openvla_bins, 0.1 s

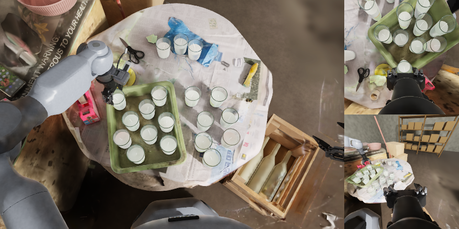R 460 47 749, -35 -49 80, 89 -44 12, 90. L -231 -72 1048, 0 36 93, -41 85 -33, 71. Camera 1038, 0 -35 -94

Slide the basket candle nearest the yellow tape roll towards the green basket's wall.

128 128 128 128 128 128 255 128 128 128 128 128 127 240
